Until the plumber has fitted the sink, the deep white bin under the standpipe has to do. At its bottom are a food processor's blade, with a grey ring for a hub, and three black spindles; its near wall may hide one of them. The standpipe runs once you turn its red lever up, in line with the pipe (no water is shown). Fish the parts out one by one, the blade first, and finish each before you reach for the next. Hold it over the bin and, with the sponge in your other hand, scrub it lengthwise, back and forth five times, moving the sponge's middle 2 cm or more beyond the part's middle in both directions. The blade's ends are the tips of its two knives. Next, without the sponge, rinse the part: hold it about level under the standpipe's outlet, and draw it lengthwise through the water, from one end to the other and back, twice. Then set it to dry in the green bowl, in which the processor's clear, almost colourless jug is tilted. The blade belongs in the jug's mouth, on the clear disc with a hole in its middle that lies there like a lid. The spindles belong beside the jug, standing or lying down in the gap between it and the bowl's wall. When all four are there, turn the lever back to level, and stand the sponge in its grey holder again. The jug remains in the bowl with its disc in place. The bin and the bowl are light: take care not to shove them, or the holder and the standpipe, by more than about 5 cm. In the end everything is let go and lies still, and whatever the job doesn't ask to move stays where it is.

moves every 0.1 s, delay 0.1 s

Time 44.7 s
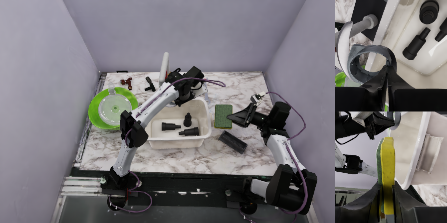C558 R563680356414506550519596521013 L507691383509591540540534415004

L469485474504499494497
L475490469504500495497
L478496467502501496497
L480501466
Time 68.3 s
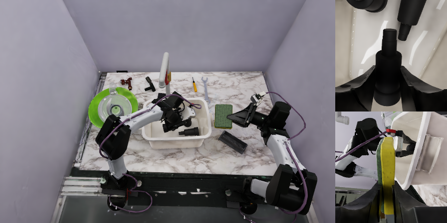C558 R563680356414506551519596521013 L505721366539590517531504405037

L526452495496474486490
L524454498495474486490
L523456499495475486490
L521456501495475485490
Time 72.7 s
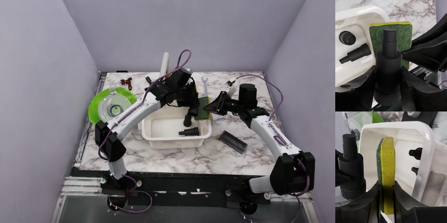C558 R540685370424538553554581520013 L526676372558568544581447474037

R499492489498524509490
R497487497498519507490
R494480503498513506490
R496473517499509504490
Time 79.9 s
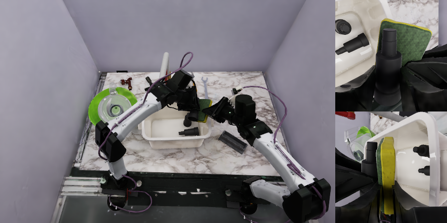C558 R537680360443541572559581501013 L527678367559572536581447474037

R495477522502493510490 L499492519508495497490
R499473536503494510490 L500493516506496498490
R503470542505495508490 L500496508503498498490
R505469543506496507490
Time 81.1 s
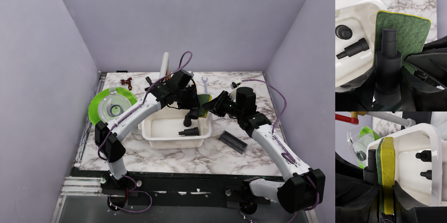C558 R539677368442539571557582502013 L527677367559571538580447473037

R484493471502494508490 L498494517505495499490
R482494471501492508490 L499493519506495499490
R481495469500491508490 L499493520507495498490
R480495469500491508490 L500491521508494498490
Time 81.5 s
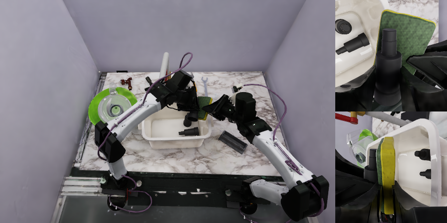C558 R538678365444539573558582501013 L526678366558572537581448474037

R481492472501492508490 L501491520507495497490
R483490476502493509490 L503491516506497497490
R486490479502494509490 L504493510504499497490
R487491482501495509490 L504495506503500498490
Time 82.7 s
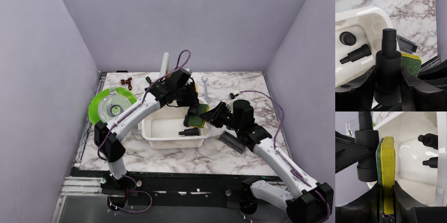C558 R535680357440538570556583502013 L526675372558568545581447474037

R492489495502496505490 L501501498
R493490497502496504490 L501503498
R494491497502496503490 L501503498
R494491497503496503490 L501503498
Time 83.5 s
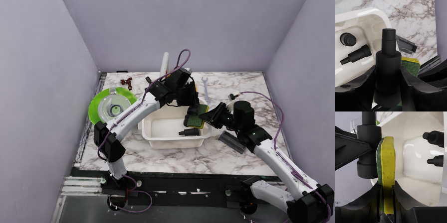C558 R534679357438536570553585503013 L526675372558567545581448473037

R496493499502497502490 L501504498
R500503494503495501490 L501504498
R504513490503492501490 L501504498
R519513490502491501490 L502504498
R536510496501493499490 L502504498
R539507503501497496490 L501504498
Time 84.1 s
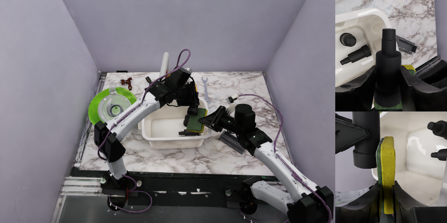C558 R534681352430533563548588507013 L527674372559567545580447473037

R545506508501502494490 L498505496
R548506510500505492490 L495508494496500503490
R555504513499507492490 L494507494497500503490
R549504514498509491490 L495507494497500503490
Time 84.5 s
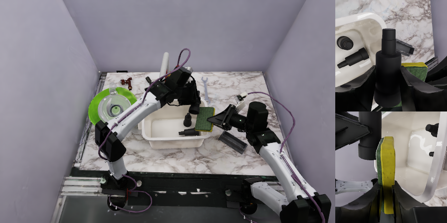C558 R543678353425528560544589513013 L528674373560566546580446473037

R550507514496510491490 L497507495497496498490
R551514515493511491490 L499509497497492493490
R559517518492513492490 L501511499498489489490
R552520518490514492490 L502498501501490488490
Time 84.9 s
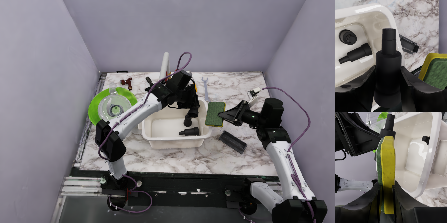C558 R557671356427523564544588519013 L526684372555572543583447482037

R535523511490511492490 L500491500503488484490
R522524506489509493490 L496492497503486482490
R518524506489509493490 L485503492501483481490
R519524507489510493490 L479506491500481480490
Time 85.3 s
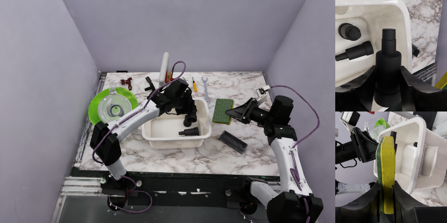C558 R561671357428523565545587519013 L523690370555570546581442492037

R520524509489511493490 L488495497502485483490
R520524509489511493490 L483486500503485482490
R518523508490511494490 L477480502505484482490
R516521506490510494490 L475484500504486485490
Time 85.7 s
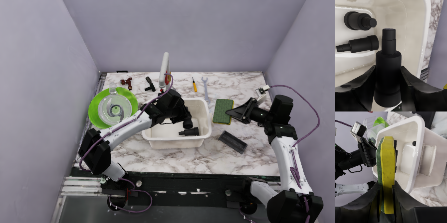C558 R562672357428525565546587518013 L517696365555567551575434506037

R512518504491509496490 L467480501504484485490
R508514502493507497490 L466474503506483485490
R505510501495505498490 L468478502505485487490
R503506500497503499490 L464474500506485487490
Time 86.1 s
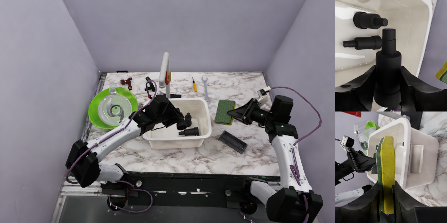C558 R565676358434532568551586510013 L507694363553561559567427515037

R501503500 L464471499507486486490
L469477499506488488490
L479481510506494491490
L489486521506500495490
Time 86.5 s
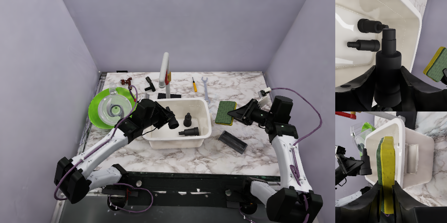C558 R566677359436534568552585506013 L497688362551553568557420520037

L490494534504502497490
L491492541505504498490
L493484544507505497490
L494475546509505496490
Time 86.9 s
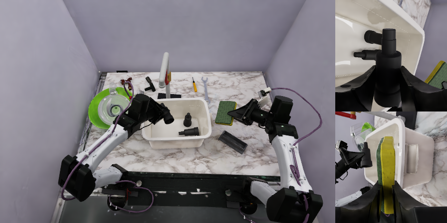C558 R566677359436534568552585506013 L491692372548556568556421526037

L494472547510505496490
L492474547510504496490
L495477535510504497490
L494479532509503498490
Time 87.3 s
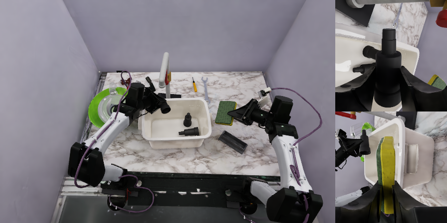C558 R566677359436534569552585506013 L486691387548555568555420527037

L493478531508502498490
L497478517508500498490
L501483500507498498490
L508486476506499499490
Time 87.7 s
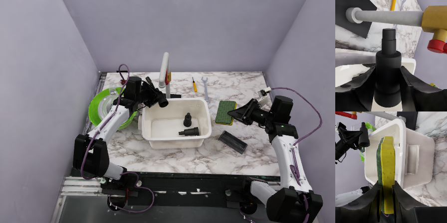C558 R565676359435533568552585507013 L484690393547555569554420526037

L511488462505498499490
L513487456505498498490
L512489455504497498490
L511495457502497498490
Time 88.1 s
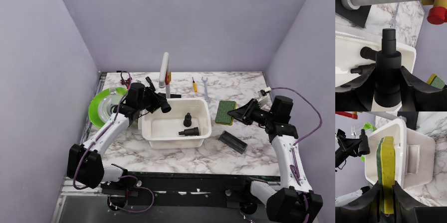C558 R565676359435533568551585507013 L488688382548552570554419523037

L510500457501497499490
L505501471501496499490
L506499473501498499490
L508497473502501498490
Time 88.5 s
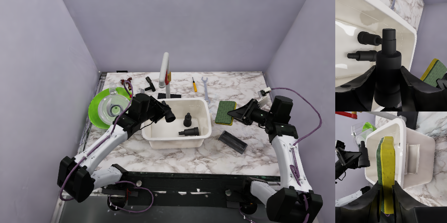C558 R565677359435533568551586507013 L493687369549552570554419522037

L506496487503504498490
L502494502503506498490
L493494525503504498490
L489493539504503499490
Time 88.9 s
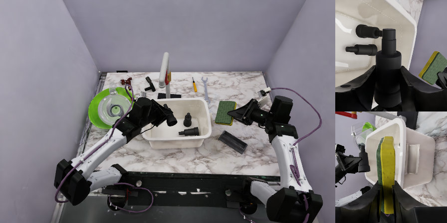C558 R565677359435533568551586507013 L494688366550552569555419521037

L491485545506504498490
L493476546509505496490
L493472546510505496490
L492475546510504497490
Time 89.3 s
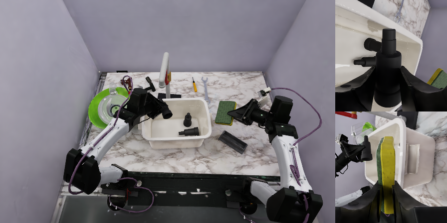C558 R565677359435533568551586507013 L488691380548556568555421526037

L495477534509504497490
L495479532509503498490
L493479532508502498490
L497479518508500498490
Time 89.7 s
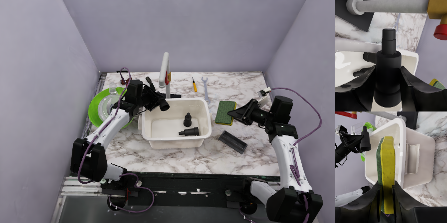C558 R565677359435533568551586507013 L486691389548555568555421526037

L501482500507498498490
L509485476507499498490
L512486463506499498490
L515487456506499498490
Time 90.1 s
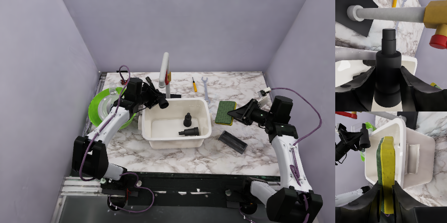C558 R565677359435533568551586507013 L485690389546555569555421526037

L514487457505498498490
L510493461503497498490
L507497466502497499490
L504500473501497499490
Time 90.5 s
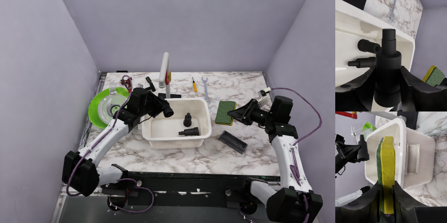C558 R565677359435533568551586507013 L491687375549551570554419521037

L502500480501497499490
L501499484
L501499486501498499490
L502498487
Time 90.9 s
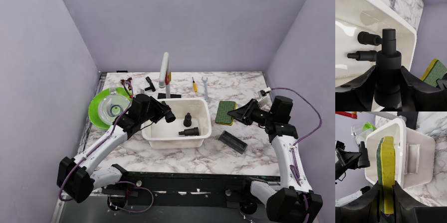C558 R565677359435533568551586507013 L493687369548552571554419522037

L502498488501500499490
L502498489
L501498489502500498490
L502498488
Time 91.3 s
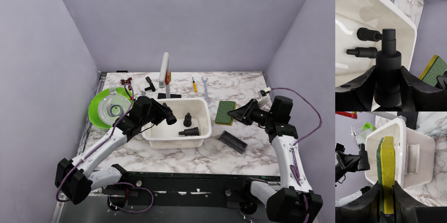C558 R565677359435533568551586507013 L494687366549552570555419521037

L501498490502500498490
L500497494
L499498497
L499498497
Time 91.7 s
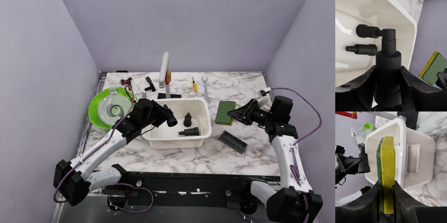C558 R565677359435533568551586507013 L495687364549551570555419521037

L499498497
L499498497
L499497498
L500496500
L501496501
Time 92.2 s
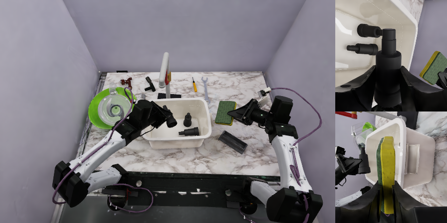C558 R565677359435533568551586507013 L494687363549551571554419521037

L501498501
L501498501
L501498501
L501498501
L501498501
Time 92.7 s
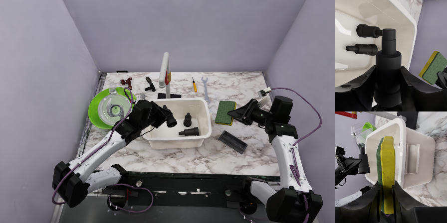C558 R565677359435533568551586507013 L494687363549550571554418521037

hold
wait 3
L507493492498506502490
L514485483496512503490
R486503502499496496490 L518476481496514503490
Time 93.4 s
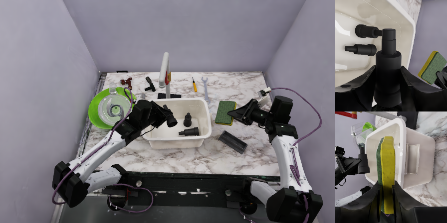C558 R565677359435533568551586507013 L495686363550550571554418520037

R471506505498492492490 L520468483498515502490
R467507507497491491490 L516474486499512502490
R463505509498489489490 L510488489498509503490
R466501512501490489490 L505498492497506504490
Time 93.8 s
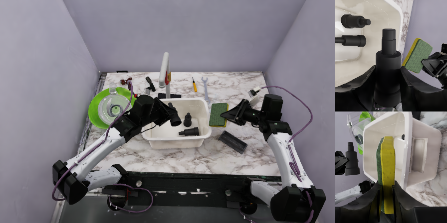C558 R557680358431539561554584508013 L500677359558549565554417514037

R462499511503489488490 L502501495498505504490
R459500509503487489490 L501500497498504503490
R459502509503488489490 L502497497499504502490
R458502509503488489490 L502496498500503502490
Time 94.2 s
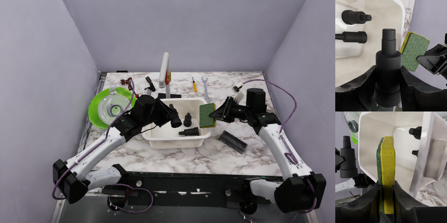C558 R543681359426546550559579515013 L501678358558551563556418515037

R472500509503492492490 L501496499500503502490
R472499508503492492490
R474499507503493493490
R470499507504492493490
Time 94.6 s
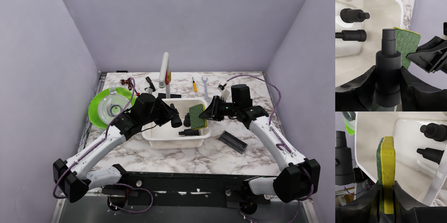C558 R532683360425552541563575520013 L502676357560552561558419513037

R469500505503492494490
R482499506503495495490
R487494507504497496490
R488490506505498497490
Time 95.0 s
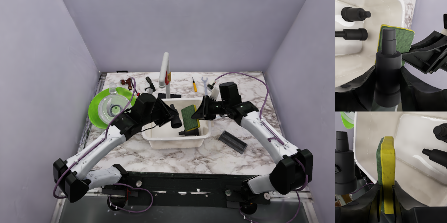C558 R525685360424555535564573524013 L502677357560553560558420513037

R486488505505497498490
R486489505504497498490
R488491506503498498490
R488492505503498498490
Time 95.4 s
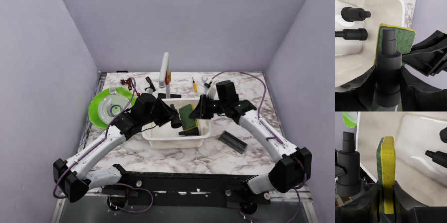C558 R522683360424555534564572527013 L502677357560553560558420513037

R488492504503498498490
R488491504503498498490
R491492505503499499490
R494493506503499499490
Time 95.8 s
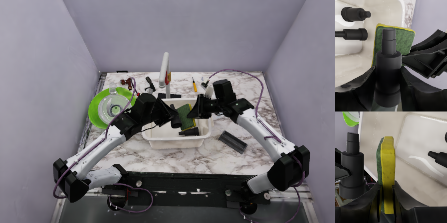C558 R519682359423555533564571528013 L502677357560553560558420513037

R496495506
R496495506
R496495506
R496494506
R496495505
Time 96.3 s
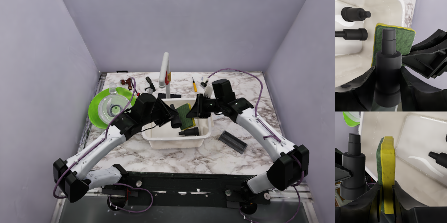C558 R519681360424556533564571529013 L502677357560553560558420513037

R498497503
hold
hold
hold
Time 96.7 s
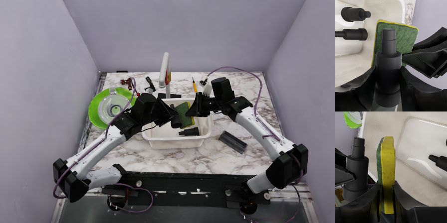C558 R518680361424555534564570530013 L502677357560553560558420513037

hold
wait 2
R494495497
R489490493500499500490
R483482502
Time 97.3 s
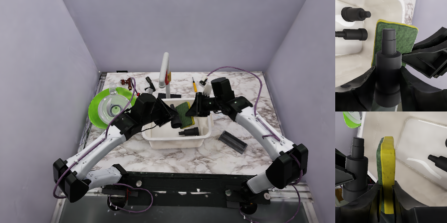C558 R517680360424555534564570532013 L502677357560553560558420513037

R480478513
R482482528
R483488536497502500490
R487491525 L500504497
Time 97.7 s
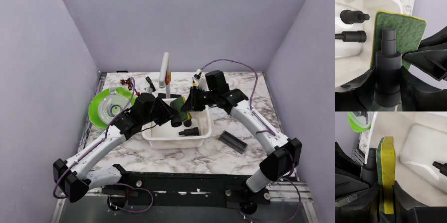C558 R511675367425557533566568532013 L501676358559551562557419512037

R498494499 L501504497
R508496474499501503490 L501504497
R510496471500501503490 L500504497
R511494464500501504490 L500504498
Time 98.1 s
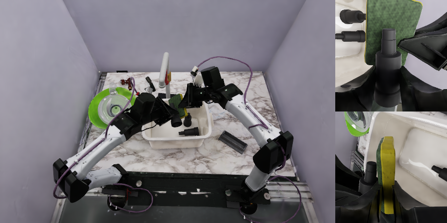C558 R511676368425559531566568531013 L502676358560551562557419512037

R510494462502501504490 L499504498
R513501456500501503490 L499504499
R509499464500501503490 L499504500
R508496466501502504490 L499504500
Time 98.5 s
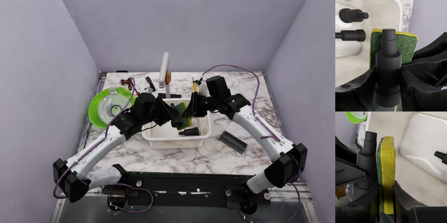C558 R514677356425558531566568531013 L502676358560551561557419512037

R506497463500501504490 L498504500
R500498482500500504490 L498503500
R495494507500500504490 L499503500
R488491531500501504490 L500502500
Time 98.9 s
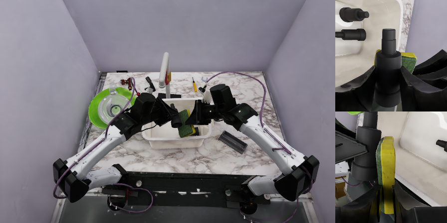C558 R517677348426558532567568531013 L502676357560552561557419512037

R484489544500500504490 L500502500
R483486547501500505490
R488485532502499505490 L500502499
R489484529502498505490 L501502499
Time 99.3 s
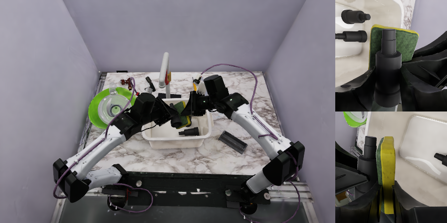C558 R512676363426559533567568529013 L501676358559552562558419513037

R489484530501498504490 L501502498
R491485526501498504490 L501501498
R498490503502498505490
R506494474501498505490
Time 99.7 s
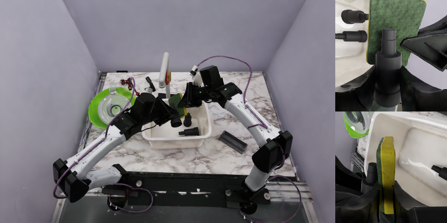C558 R509675371426559533567568529013 L501676358559552561558419513037

R509494471501498505490
R512493464502499505490
R510491462503499505490
R512500454501499504490
